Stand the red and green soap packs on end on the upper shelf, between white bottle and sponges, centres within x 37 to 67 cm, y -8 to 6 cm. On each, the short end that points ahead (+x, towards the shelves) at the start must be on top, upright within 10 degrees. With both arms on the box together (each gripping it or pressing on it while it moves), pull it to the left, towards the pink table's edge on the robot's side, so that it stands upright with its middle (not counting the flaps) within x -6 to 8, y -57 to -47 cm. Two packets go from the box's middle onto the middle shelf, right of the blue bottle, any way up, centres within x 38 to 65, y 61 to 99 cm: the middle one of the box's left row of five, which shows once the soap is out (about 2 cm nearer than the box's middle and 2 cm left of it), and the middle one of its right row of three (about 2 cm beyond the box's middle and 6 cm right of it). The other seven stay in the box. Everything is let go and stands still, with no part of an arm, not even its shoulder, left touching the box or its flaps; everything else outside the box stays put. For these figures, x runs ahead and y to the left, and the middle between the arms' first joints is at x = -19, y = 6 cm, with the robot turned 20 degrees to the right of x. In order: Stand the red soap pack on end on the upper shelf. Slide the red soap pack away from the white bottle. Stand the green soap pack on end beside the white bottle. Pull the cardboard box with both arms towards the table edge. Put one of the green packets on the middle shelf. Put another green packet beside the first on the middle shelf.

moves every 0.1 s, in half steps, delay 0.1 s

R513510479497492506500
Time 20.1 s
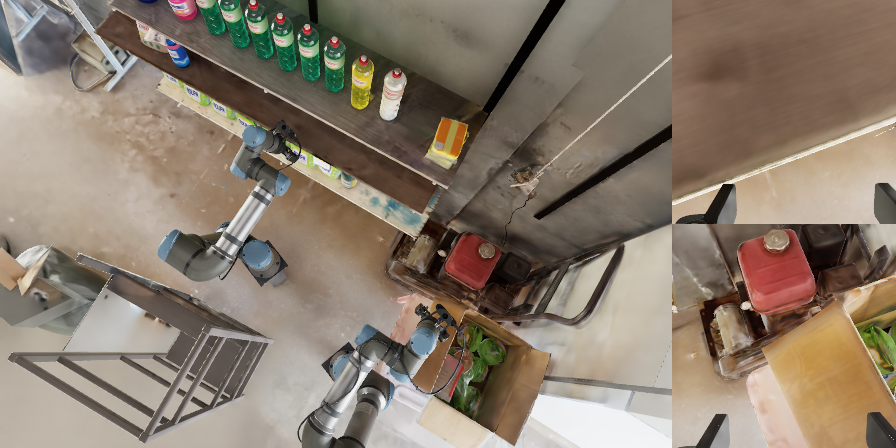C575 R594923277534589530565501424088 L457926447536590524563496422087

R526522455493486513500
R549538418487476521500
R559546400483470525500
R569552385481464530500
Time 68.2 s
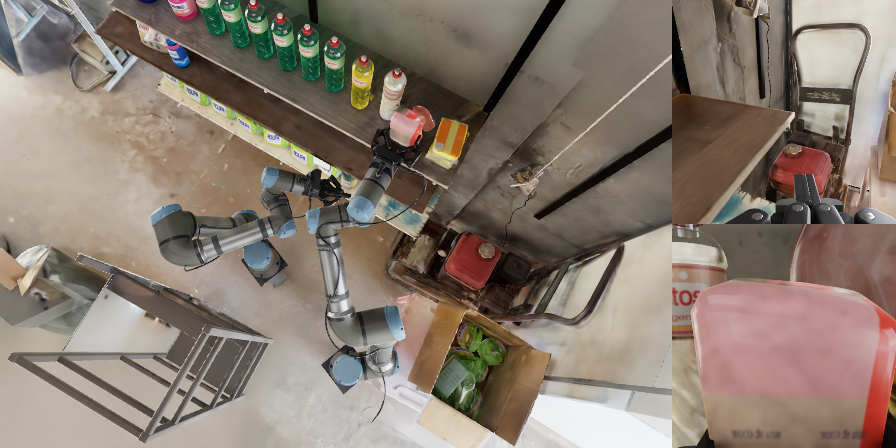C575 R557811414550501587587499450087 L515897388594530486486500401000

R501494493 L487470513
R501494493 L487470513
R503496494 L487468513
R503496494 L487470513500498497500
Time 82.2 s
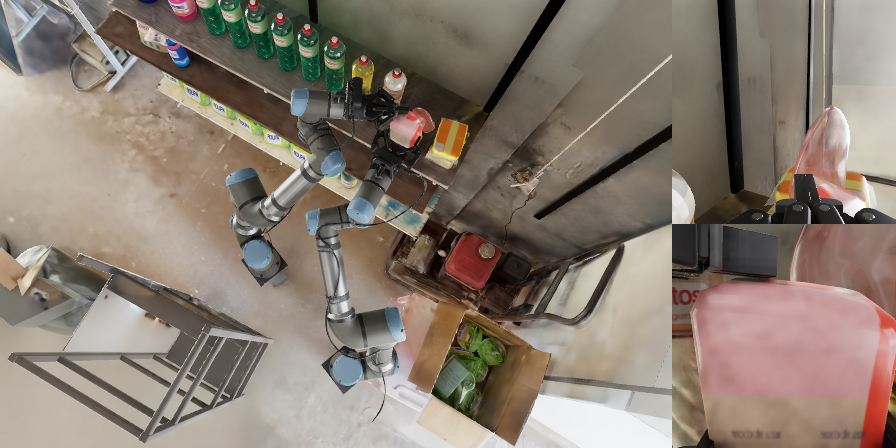C575 R557811413550501587587500450087 L554787414600506494494500400000

L499504504
L500506503
hold
L497502500
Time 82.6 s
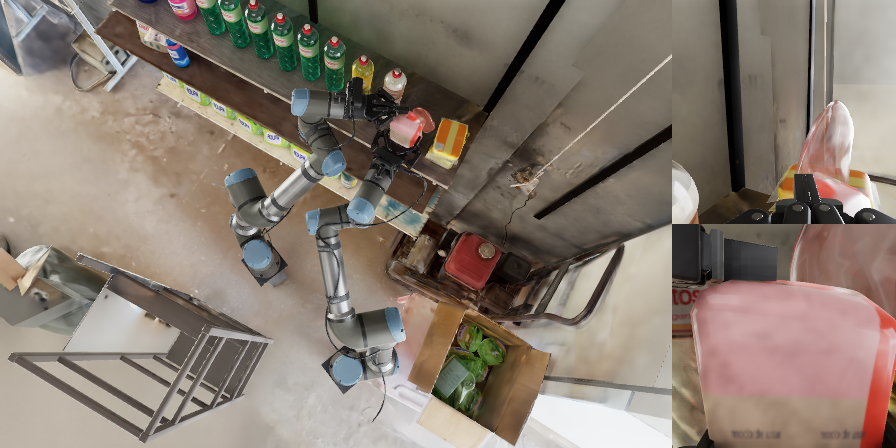C575 R557811413550501587587500450087 L554787414600506495494500400000

hold
L497504500
L499504501
L499506501
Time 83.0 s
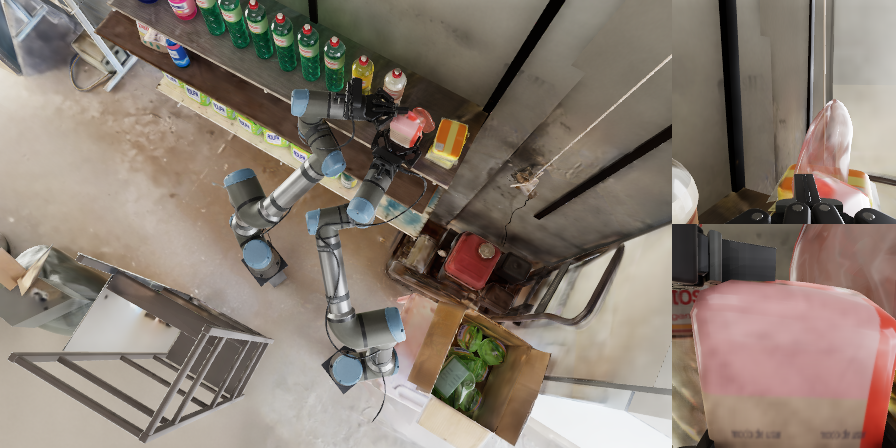C575 R557811413550501587587500450087 L554788414600505495494501400000

L501506501
L501508501
L503508503
L503508503
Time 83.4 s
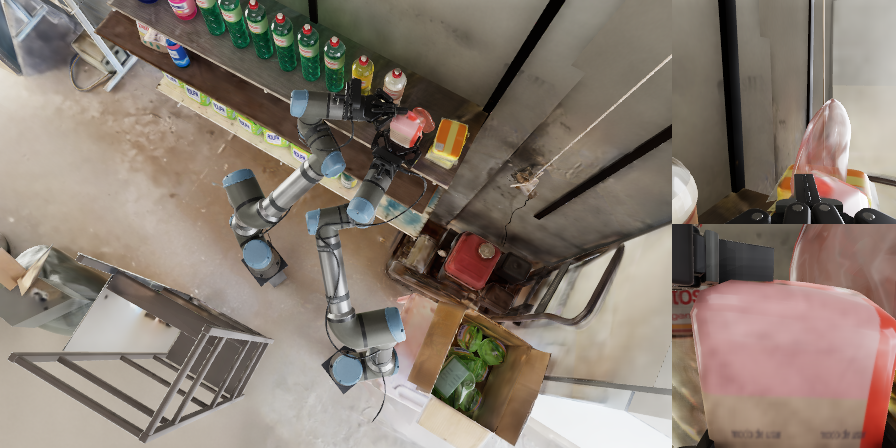C575 R557811413550501587587500450087 L554788414600505495494501400000

L503508503
L503508503
L503508503
L504508504
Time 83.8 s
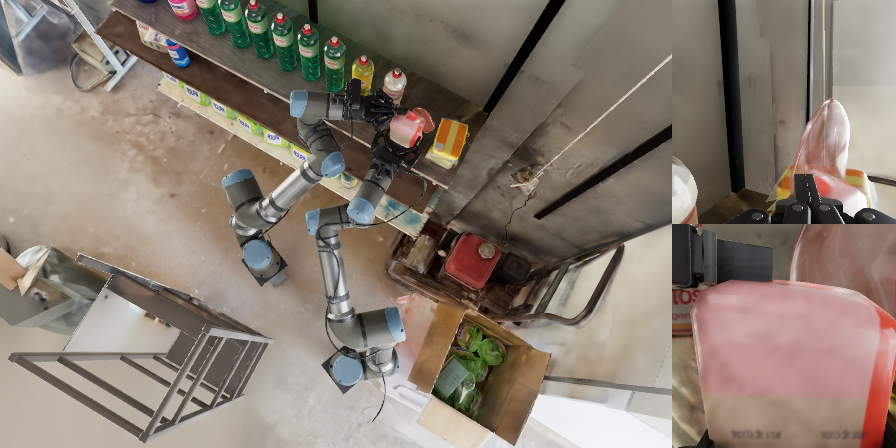C575 R557811413550501587587500450087 L553788414600505494494501400000

L504510504
L504510504
L504510504
L504510504
L504510504
L504510504
L507510504
L507510504
R501498496 L506510503
R499498493 L506510506
R497500491 L506512506
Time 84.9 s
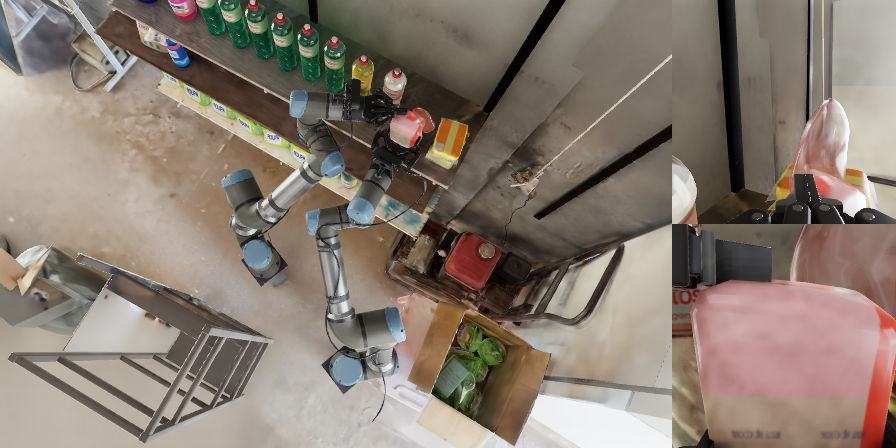C575 R557811413550501587587500450087 L553788413600505494494501400000

R497504491 L507512507
R496506493 L508514509
R494510491 L507514507
R493512487 L507512504
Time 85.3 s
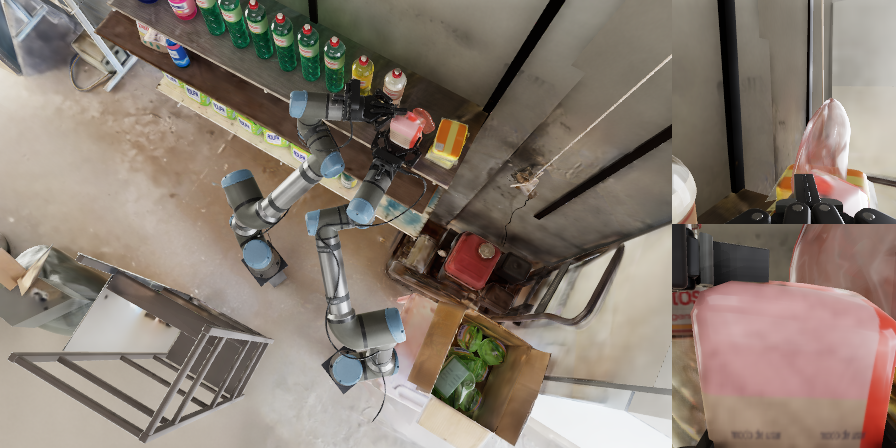C575 R556812412550501587587499450088 L553788414600504495495501400000

R496506493 L507512504
R496506493 L507512504
R496506493 L507512504
R496506493 L507512504
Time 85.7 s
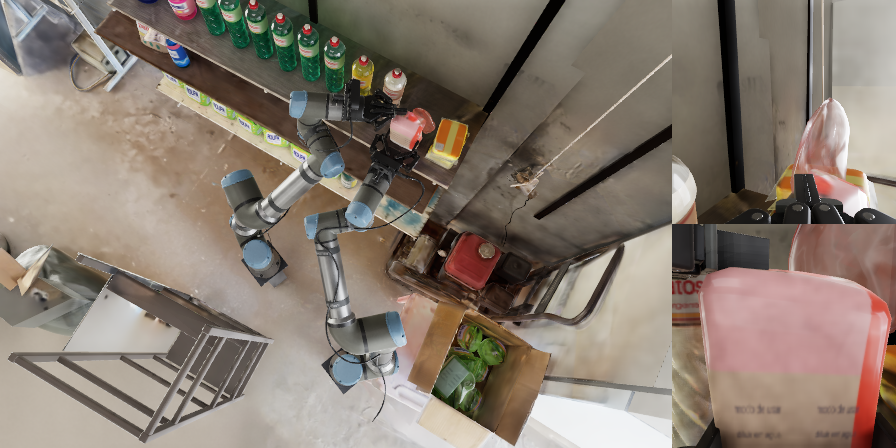C575 R556813410550501587587500450088 L553788413600504495495501400000

R494506491 L507512504
R494506491 L507512504
R494506491 L507512504
R496506493 L507512504
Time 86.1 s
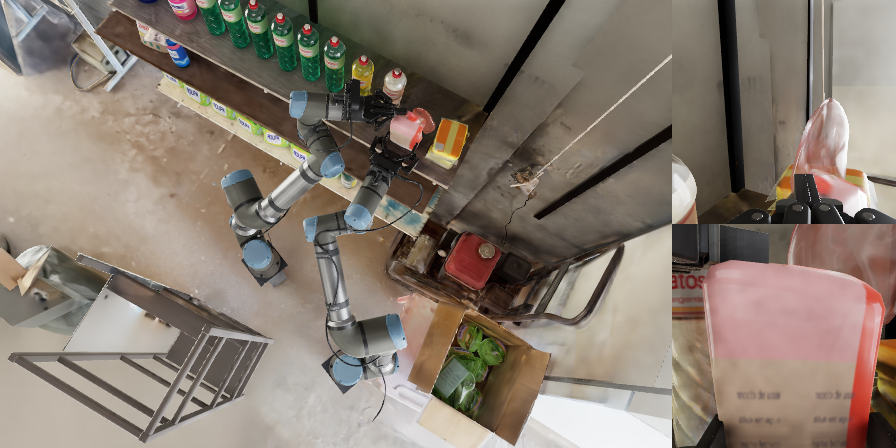C575 R555815409550501587587499450088 L553788413600504495495501400000

R494506494 L507512504
R494506494 L507512504
R494506491 L507512504
R494506491 L507512504
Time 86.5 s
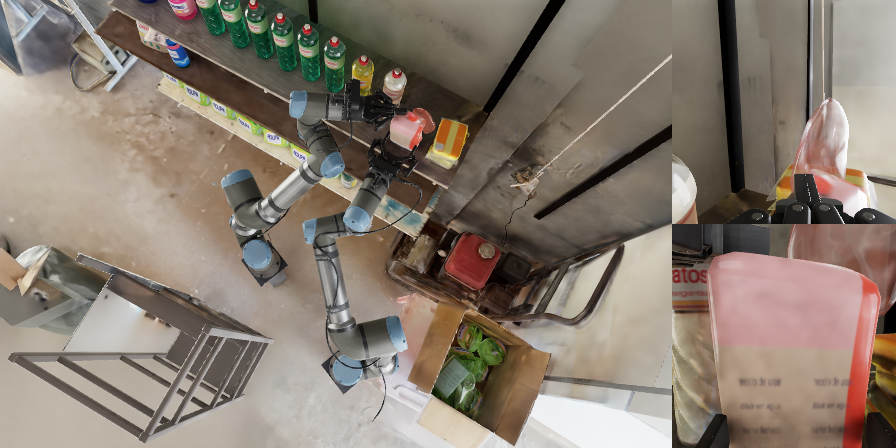C575 R554816408550501587587499450088 L553788413600504495495501400000

R494506491 L507512504
R494504494 L507512504
R496504496 L507512504
R496504496 L507510504
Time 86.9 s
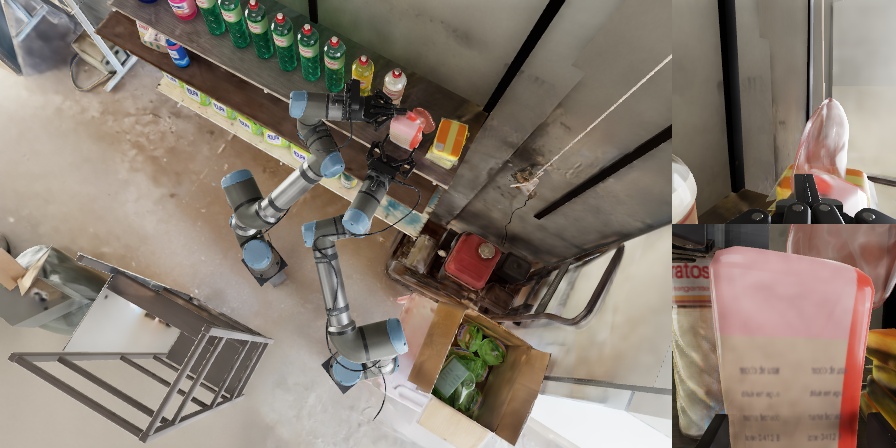C575 R554817406550501587587500450088 L553788413600504495495501400000

R494504494 L507510504
R494502494 L507512504
R494502494 L507512504
R496504496 L507512504
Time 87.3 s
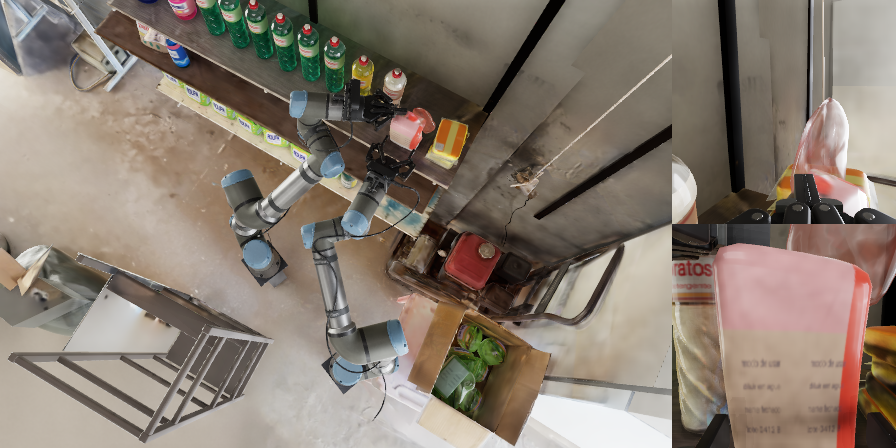C575 R553817405550501587587500450088 L553788414600504495495501400000

R496504496 L507512504
R496504496 L507512504
R494502494 L507512504
R494504494 L507512504
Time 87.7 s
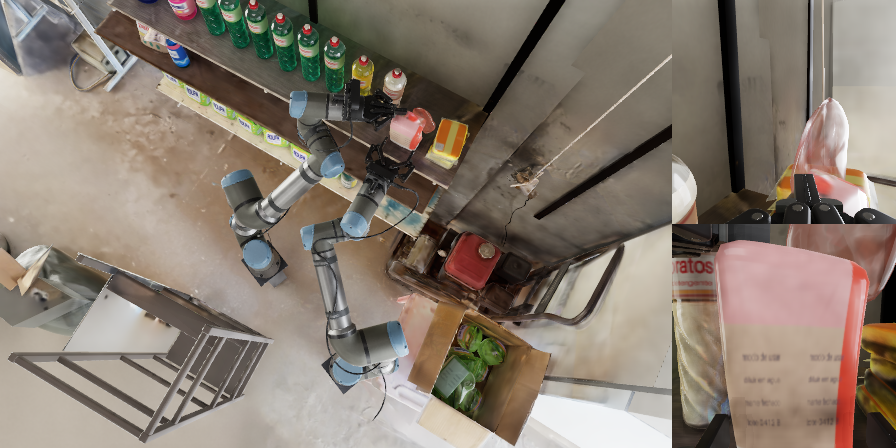C575 R553818404550501587587499450088 L553788414600504495495501400000

R496502496 L507512504
R496504496 L507512504
R496502496 L507512504
R494504494 L507512504
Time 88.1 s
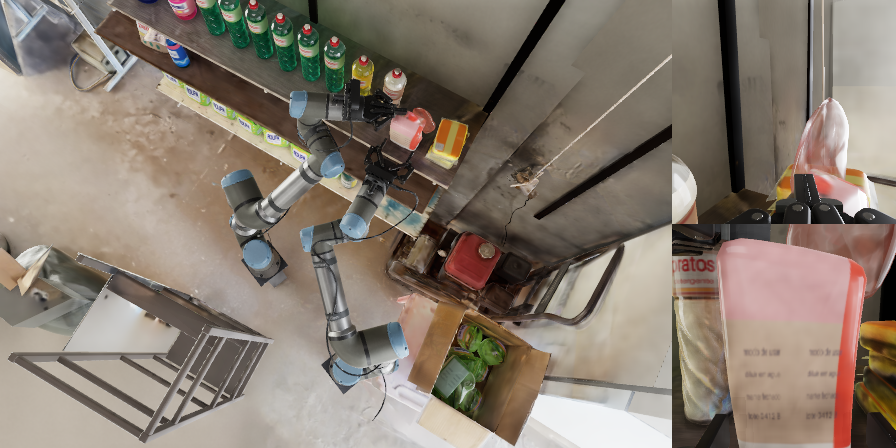C575 R552819403550501587587499450088 L553788414600504495495501400000

R496502496 L507510504
R497502497 L507510504
R499500499 L507512504
R497500497 L507512504
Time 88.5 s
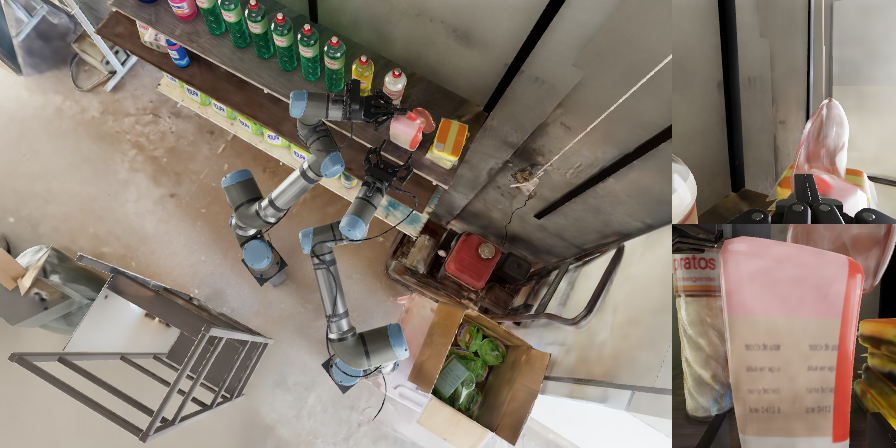C575 R552819403550501587587500450088 L553788414600505495495501400000

R497498497 L507512504
R500500500 L507512504
R500500500 L507512504
L507512504
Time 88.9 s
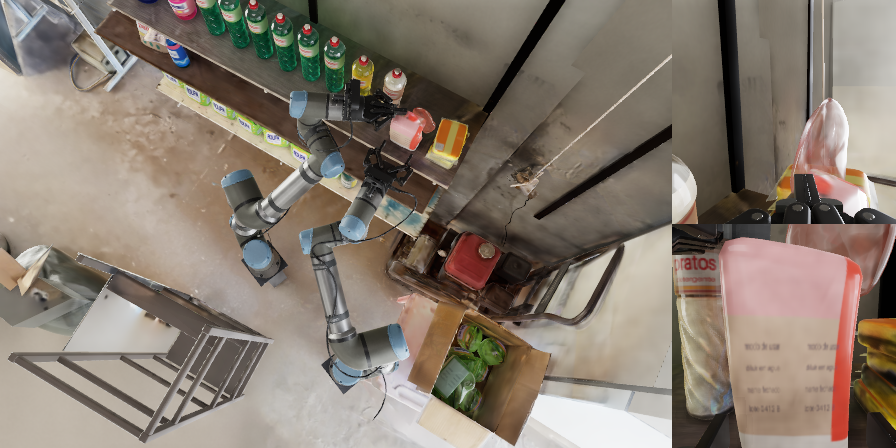C575 R552819402550501587587500450088 L553788414600504495495501400000

L507512504
L507512504
L507512504
L507512504
L507512504
L507512504
L507512504
L507512504
L507512504
R500500500500500500461 L504500504
R500500500500500500461 L503488506
R500500500500500500462 L501476504
R500500500500500500479 L496478501
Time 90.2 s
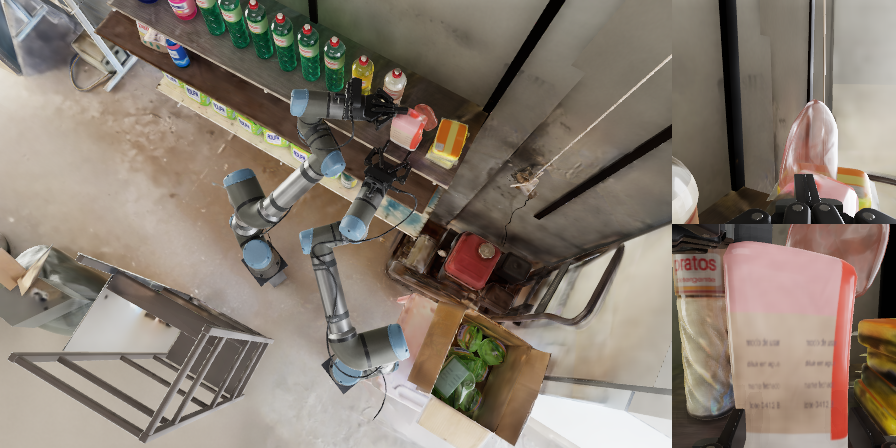C575 R552819402550501587587500450054 L554786414600506495494500400000

R500500500500500500495 L486488503
L476498504
L465496504
L462496501
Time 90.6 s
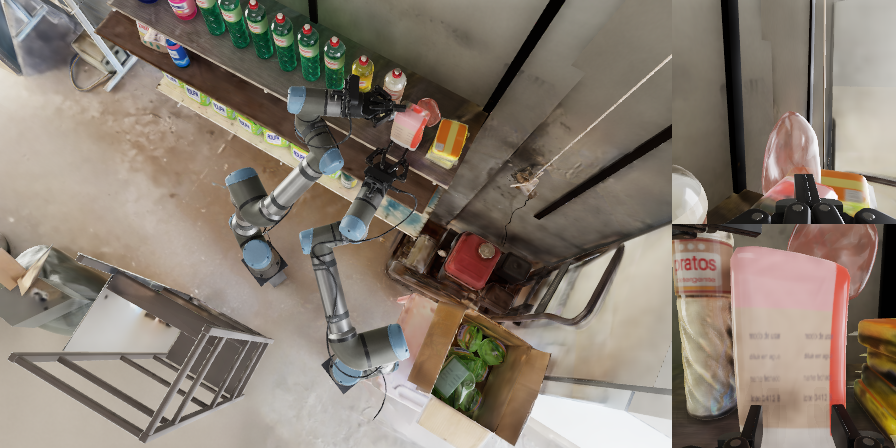C575 R552819402550501587587500450048 L550785414600506494494500400000

L467496501
L467496501
L467496501
L463496502
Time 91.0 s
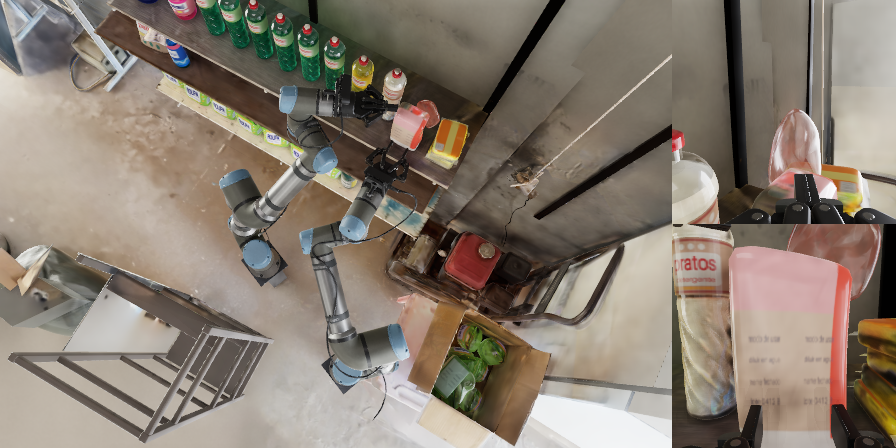C575 R552819402550501587587500450048 L545784415600506494494500400000

L465496501
L463496502
L470498501
R501500501 L470498501
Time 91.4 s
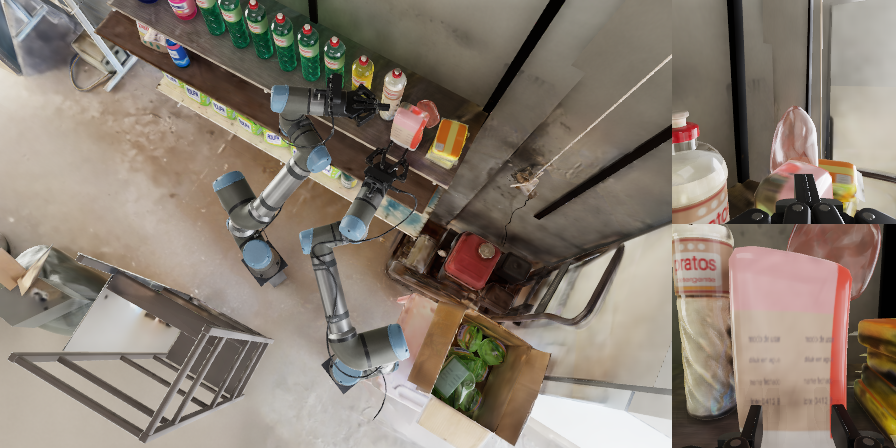C575 R552819402550501587587500450048 L539784415600506495494500400000

R503500506 L470498501
R504500507 L463496502
R506500509 L463496502
R506502509500502500500 L465498501
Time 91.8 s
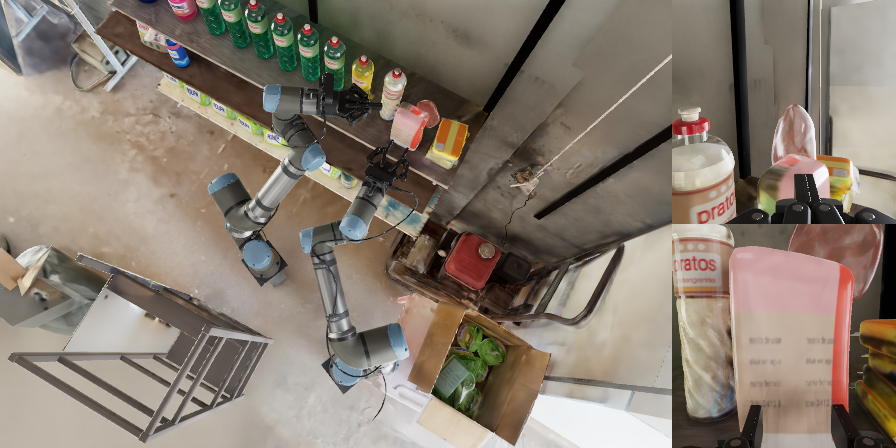C575 R552819403550500587587500450048 L533784415600506494494500400000

R504502507 L470498501
R506502509 L470498501
R507500510 L469498503
R510500513500502500500 L465498501
